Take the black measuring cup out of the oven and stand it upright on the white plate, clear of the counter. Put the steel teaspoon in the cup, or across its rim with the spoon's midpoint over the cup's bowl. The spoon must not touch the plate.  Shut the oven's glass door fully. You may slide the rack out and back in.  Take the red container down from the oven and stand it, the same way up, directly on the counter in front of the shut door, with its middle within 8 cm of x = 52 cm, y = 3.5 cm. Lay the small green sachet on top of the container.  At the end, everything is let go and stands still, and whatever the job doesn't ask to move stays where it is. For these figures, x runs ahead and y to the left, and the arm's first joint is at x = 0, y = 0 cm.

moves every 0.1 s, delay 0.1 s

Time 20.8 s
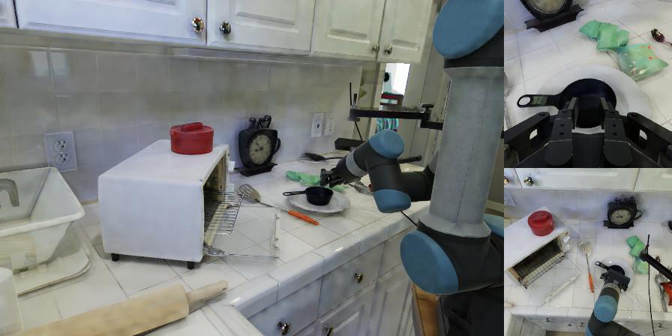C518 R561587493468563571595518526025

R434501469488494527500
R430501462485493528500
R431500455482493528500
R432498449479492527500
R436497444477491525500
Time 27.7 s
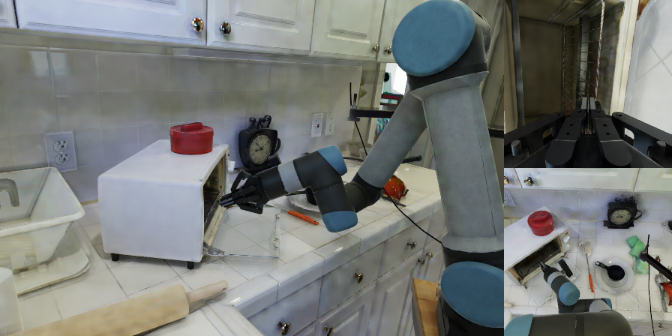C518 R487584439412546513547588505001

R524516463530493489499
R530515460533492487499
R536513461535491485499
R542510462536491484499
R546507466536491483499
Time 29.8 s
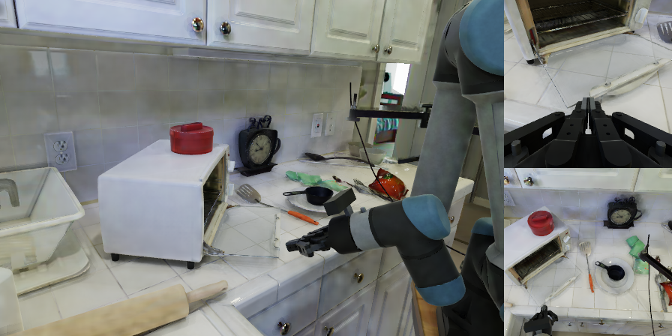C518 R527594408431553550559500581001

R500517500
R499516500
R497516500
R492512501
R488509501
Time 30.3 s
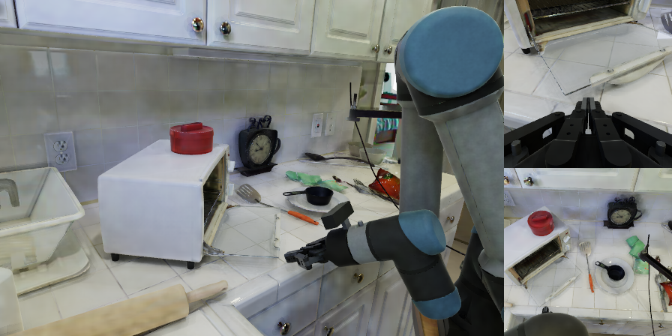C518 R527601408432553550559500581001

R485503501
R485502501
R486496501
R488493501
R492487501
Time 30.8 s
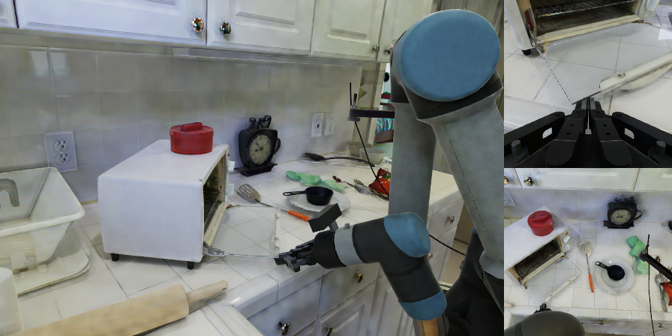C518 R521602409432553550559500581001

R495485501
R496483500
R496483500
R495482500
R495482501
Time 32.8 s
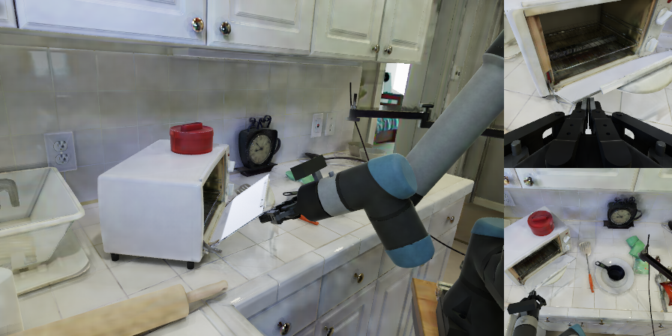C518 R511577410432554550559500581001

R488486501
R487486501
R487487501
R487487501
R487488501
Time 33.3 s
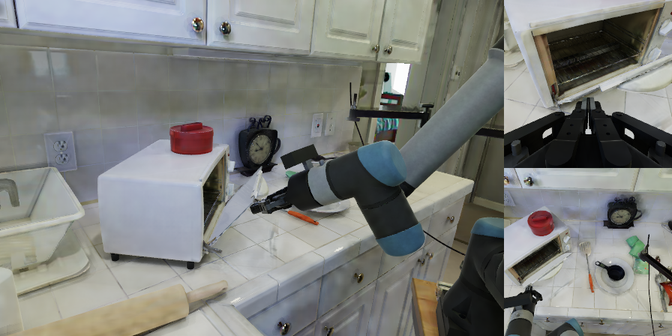C518 R506572411432553550559500581001

R486488501
R486489501
R485489501
R485490501
R484491501
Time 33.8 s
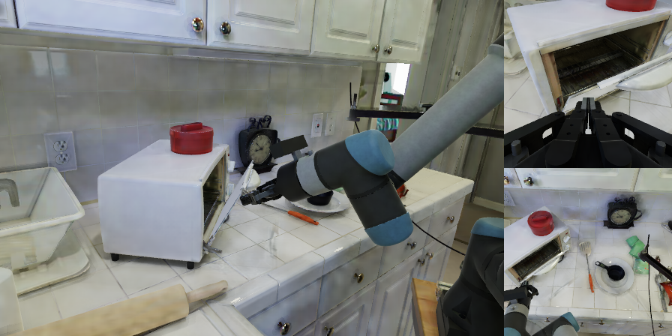C518 R500567411432553550559500581001

R485493501
R484494501
R484494501
R483494501
R484495501
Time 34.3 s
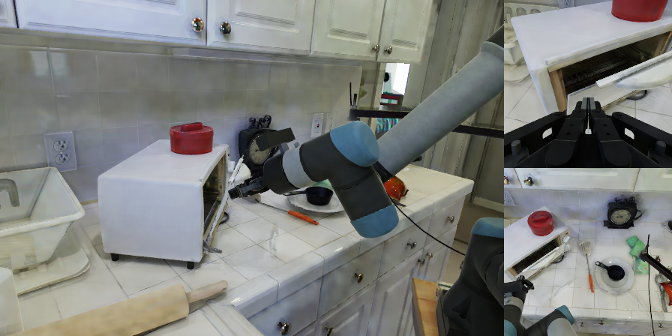C518 R494565412432553550559500581001

R484496501
R484497501
R483497501
R483497501
R485498501
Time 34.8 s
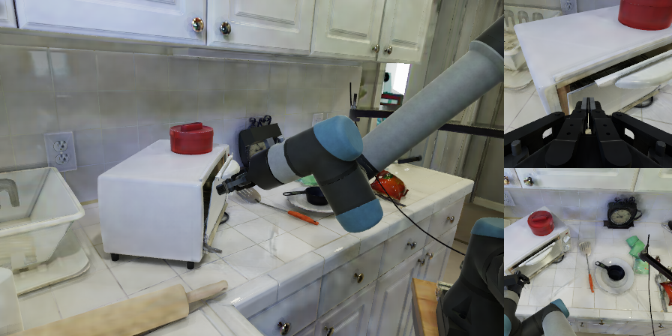C518 R487563413432553550559500581001

R487499501
R490500501
R491500501
R500499500
R507498499
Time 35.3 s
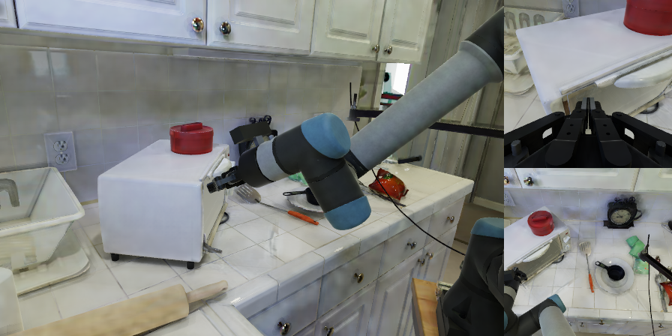C518 R482563413432553550559500581001

R508498499
R507495499500500500517
R507492500500500500517
R509488500500500500540
R508488500500500500530
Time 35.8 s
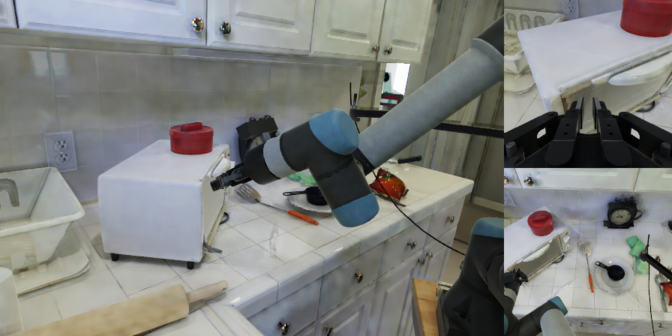C518 R486560413431553550559500581015

R508487500500500500540
R508488500500500499537
R508488500500500499540
R508488500500500500535
R505492501500500500523
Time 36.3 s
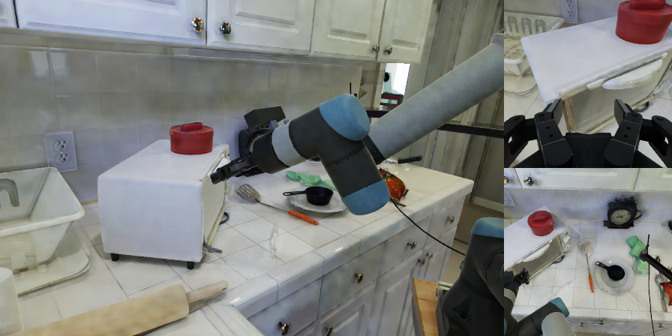C518 R489554412431553550559500581073

R502497502500500500512
hold
hold
hold
hold
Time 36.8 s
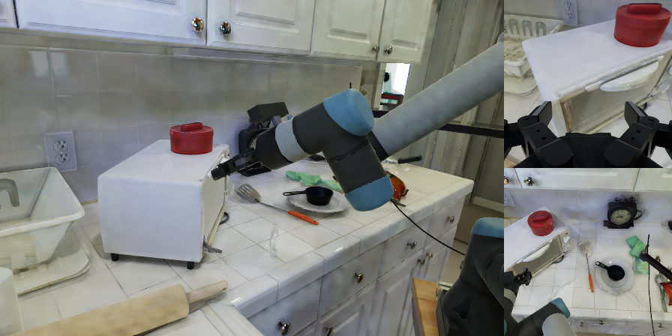C518 R490553412431553550559500581085

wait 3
R492497510
R472489537499499498500
R450478575498499497500
R440469610498498496500
R448465626498498497500
R464466620
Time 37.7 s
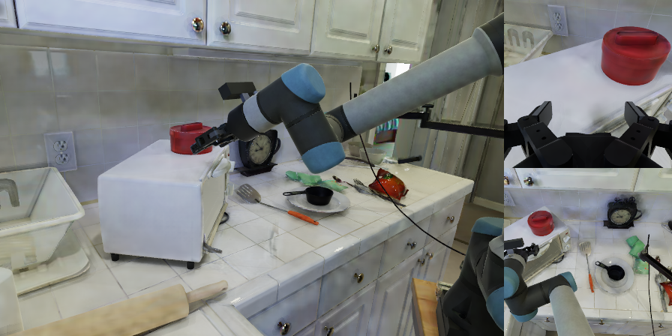C518 R473545441433556548557499582085

R481476585
R493489541
R499498510
hold
hold
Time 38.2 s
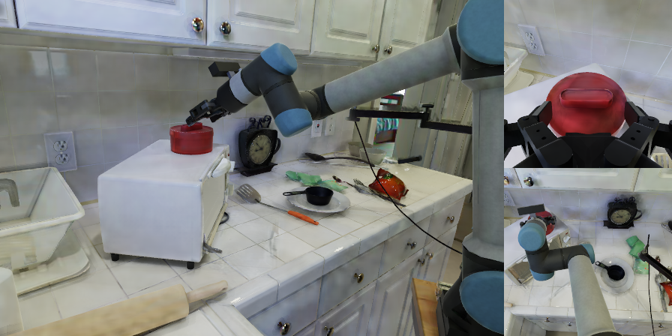C518 R467538468433558547557500582085

hold
R496501502
R493503504
R490504505
R489504505
R488504505500499501500
R488505505
R489504504
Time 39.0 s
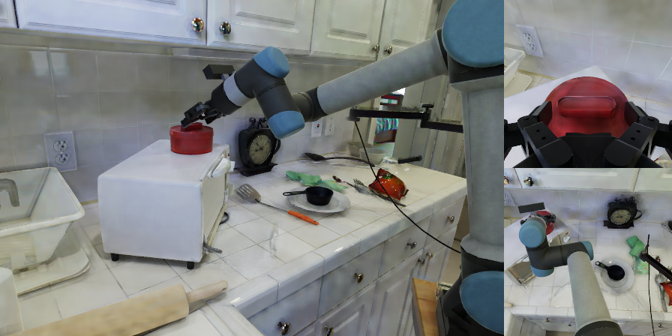C518 R463540471432557546556500583085

R490504505
R494502502
R496501500500500500460
R498500499500500500460
R498500499500500500460
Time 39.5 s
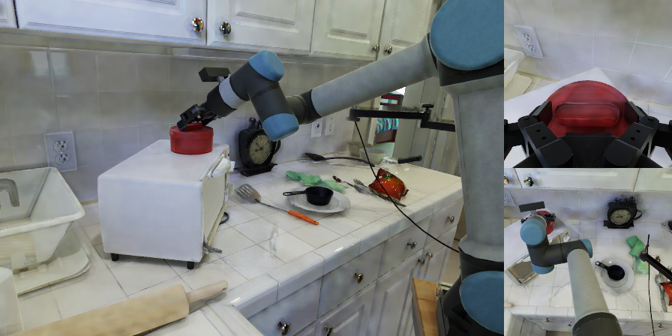C518 R460541473432557546556500583071

R499501499500500500460
R499501499500500500460
R499501499500500500460
R500496498
R502491498
R506488496
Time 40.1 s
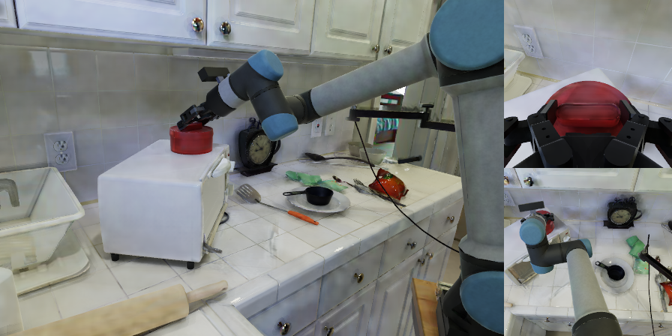C518 R460540472432557546556500583071

R508487494
R510487493
R510488494
R508492496
R504495498
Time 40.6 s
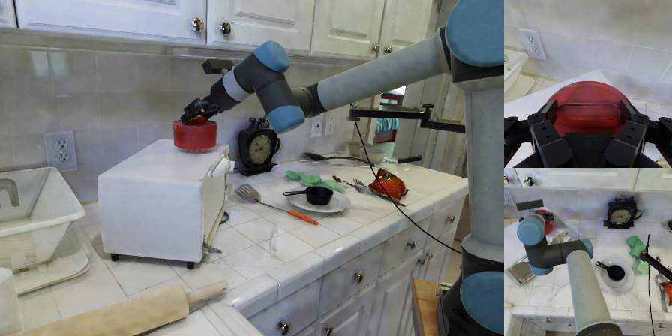C518 R463536470432557546556500583071

R502497500
R502498500
R502497500
R502497500
R501498500
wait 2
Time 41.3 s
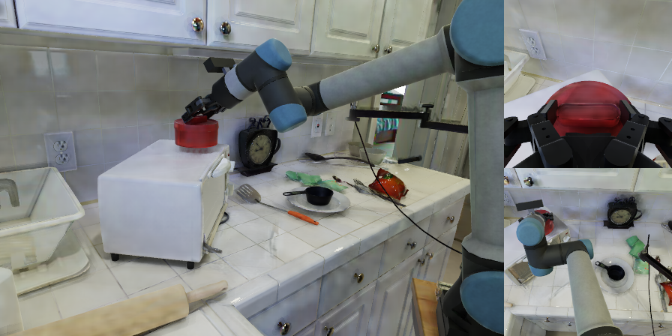C518 R463535469432557546556500583071

hold
R507499496
R524497485
R547497469500501500490
R568499455
R581505447500502500490
R584512444
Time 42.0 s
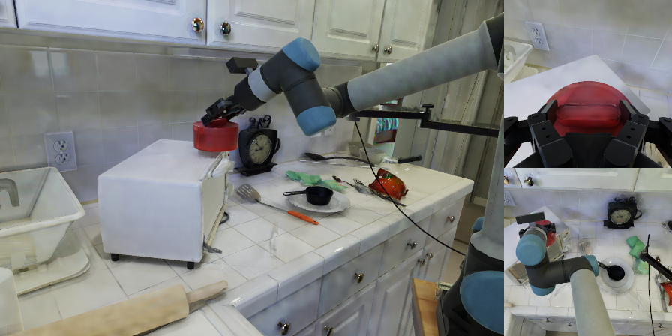C518 R481535458433558547557500582071

R579518448500502500490
R564520457
R542515473500502500490
R518508488
R504502497
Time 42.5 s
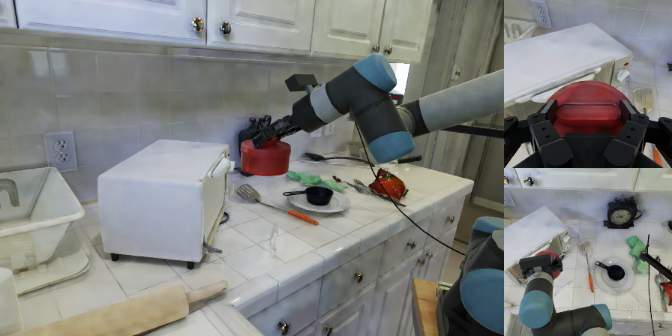C518 R511542438434558548559500581071

hold
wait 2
R498505500
R496515502
R493530505
R491545506
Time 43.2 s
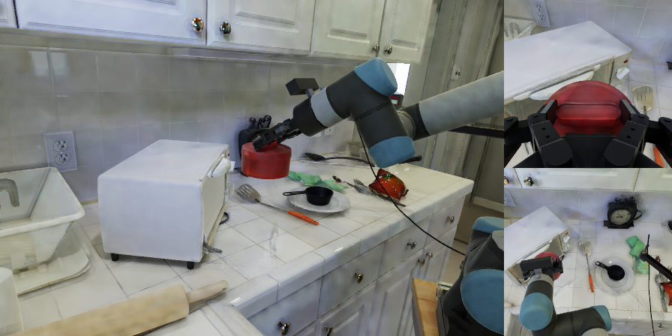C518 R510545439434557549559500581071

R491555506
R495561503
R499563500
R503561497
R506555495
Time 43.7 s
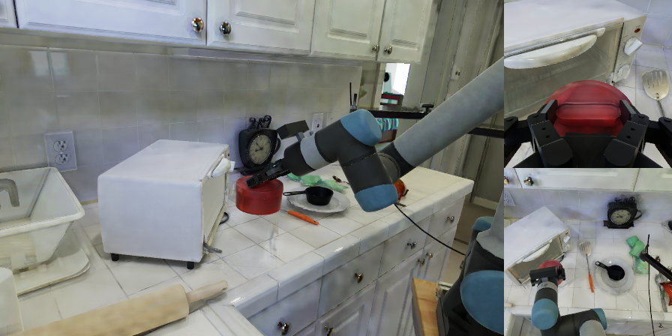C518 R508570440434557549559500581071

R508546494
R508535494
R506522496
R503510498
R501503499
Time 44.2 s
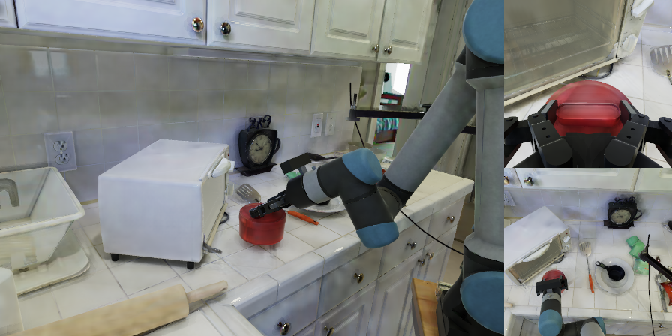C518 R511586438434557549559500581071

hold
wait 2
R500505500
R500509500
R500512500
R500511500
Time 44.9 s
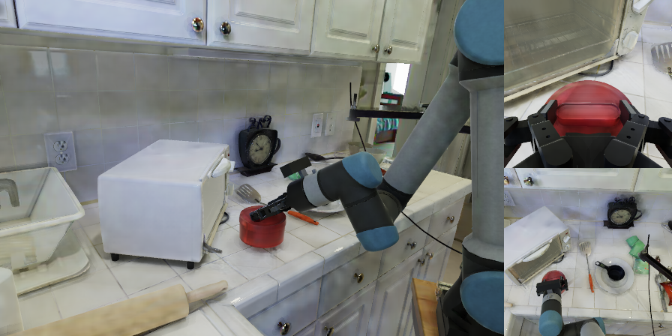C518 R511588438434557549559500581071

R500510500
R500508500
R500505500
R500503500
R500502500500500500514
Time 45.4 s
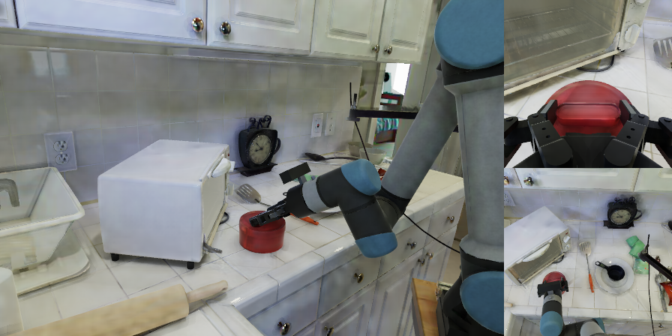C518 R511591438434557549559500581071

R500502500500500500514
R500502500500500500514
R500501500500500500511
R502497499
R503492498
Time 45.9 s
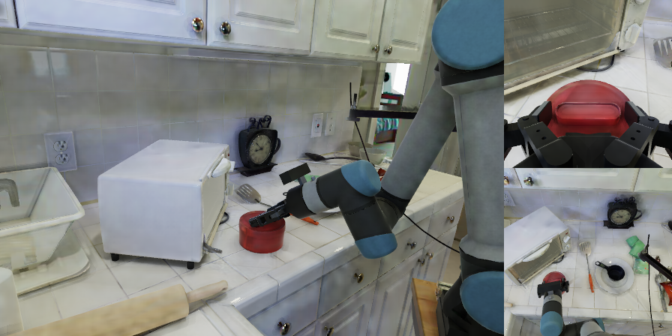C518 R511592438434557549559500581085

R504488497
R503487497
R503487497
R503487498
R503487498
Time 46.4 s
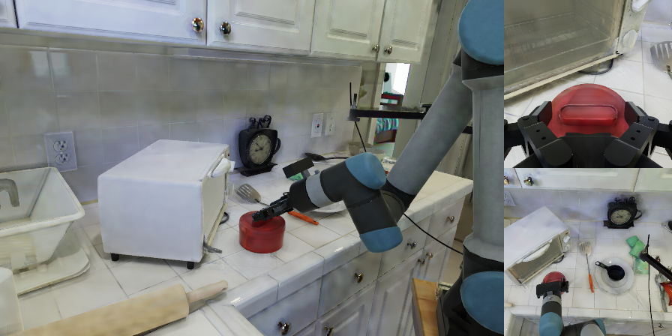C518 R512587437434557549559500581085

R503488498
R502492499
R501496499
hold
hold
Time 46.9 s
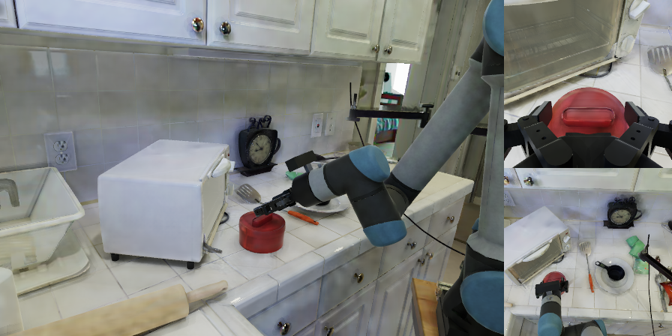C518 R513583436434557549559500581085

R501500505
R503501520500502498500
R507504541499504496500
R513507564499506495500
R521508581498507494500
R532509595498508494500
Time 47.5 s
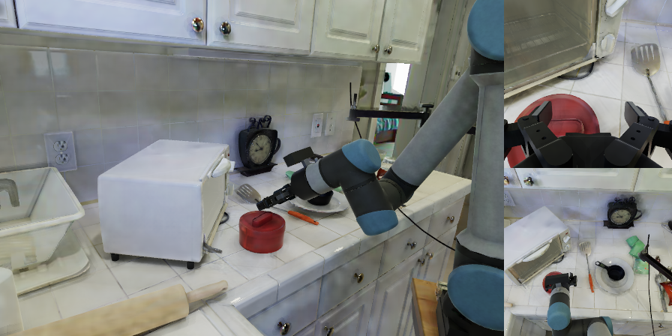C518 R517586452439561551563498578085

R544508604496510494500
R558508608496510495500
R570507607496511496500
R581506601496510497500
R588504592496510498500
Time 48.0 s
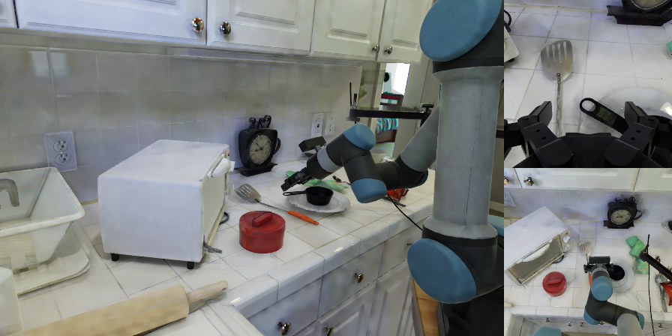C518 R545590502454570555575497566085

R590502579496509499500
R587501565498509500500
R577499551498508501500
R561499536499506501500
R539499522499503501500
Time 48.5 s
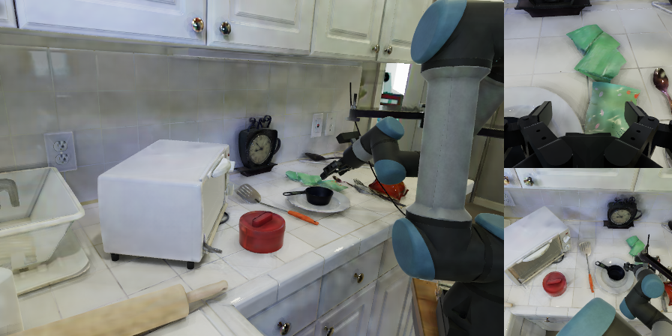C518 R578590528461572557583500556085

R518500510
R505499504
R501499502
R501499502
R501499502
R501499502
hold
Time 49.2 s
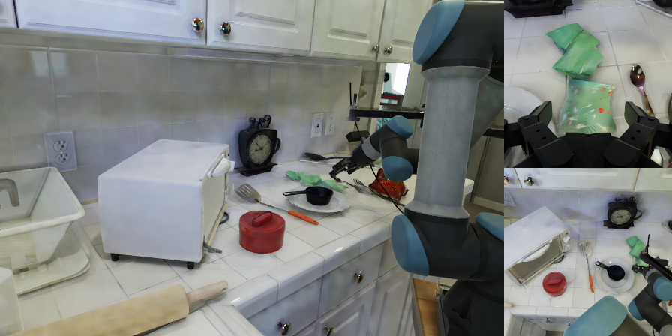C518 R585590532462572558583500555085

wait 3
R498504503500501500500
R496508506500502500500
R494511508500503500500
R493511509500503500500
R493511509500503500500
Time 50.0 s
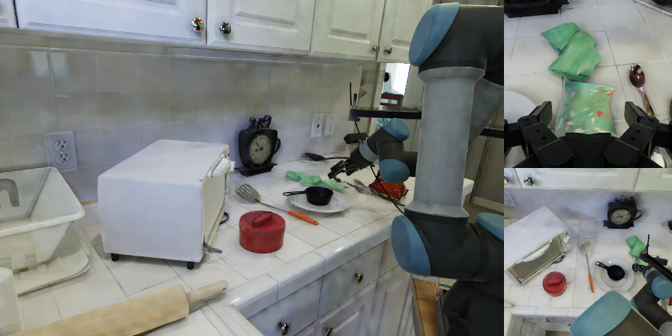C518 R585593534463572559585500553085

R493511509500503500500
R493512507
R492512507500503500500
R494513506
R495514505
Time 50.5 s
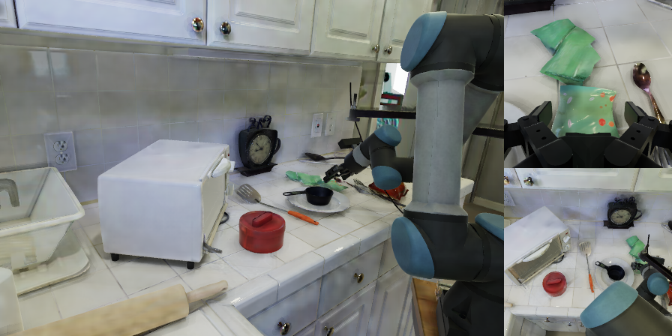C518 R582599538466572560588500548085

R497514502
R497513501
R498511500
R498510499
R498506499501500500466
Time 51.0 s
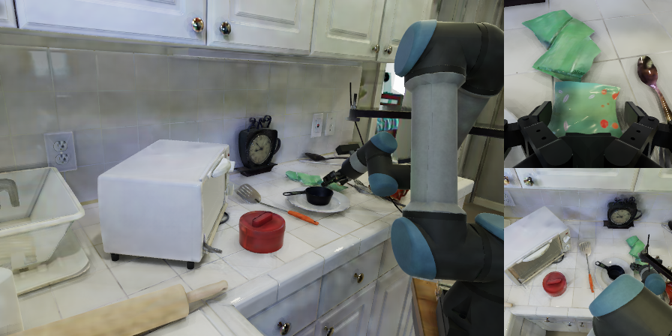C518 R582604539466572560588500548085

R498504499500500500466
R498502498500500500466
R497501498500500500481
R498496498500500500490
R498492498500500500490
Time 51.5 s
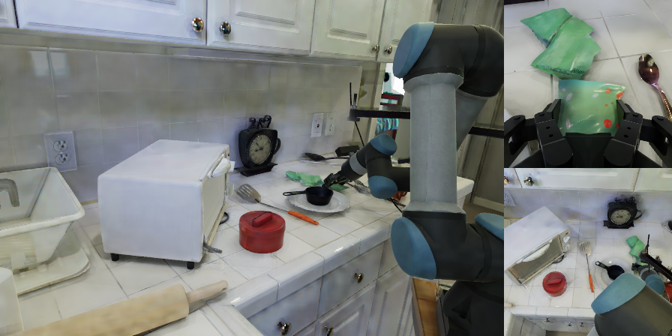C518 R581605539466572561588500548061

R499487498500500500490
R499485499
R499485499
R499485500
R499484500
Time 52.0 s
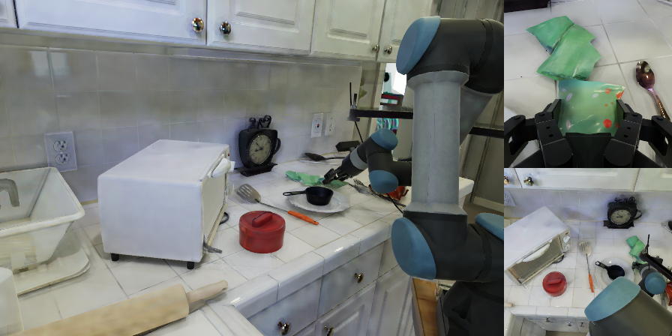C518 R581600539467572561588500548061

R499483500
R499483500
R499483501
R499484501
R499484500
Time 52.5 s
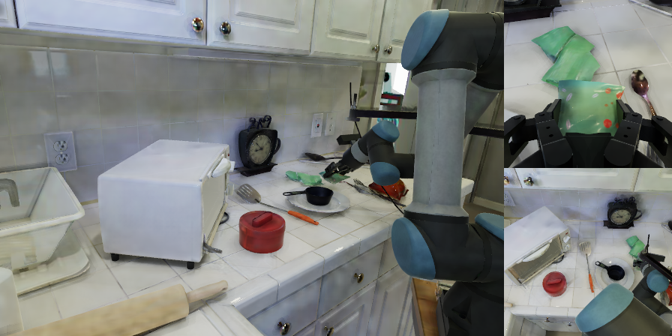C518 R581594539467572561588500548061

R499489500
R499493500
R499497500
R499498500
R499498500
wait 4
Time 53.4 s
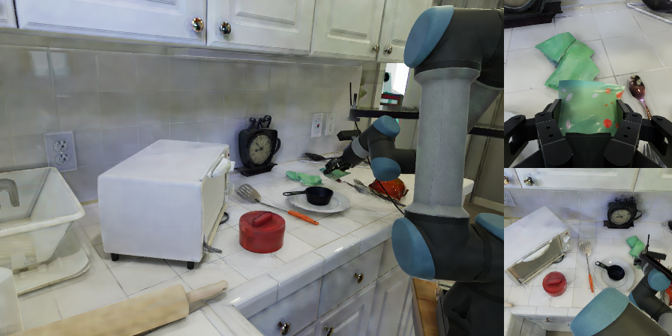C518 R581591539466572561588500548061

R493499497
R476497487499498500490
R452495471499495499490
R430494452498492499490
R415493434499490499490
R408492417499489499490
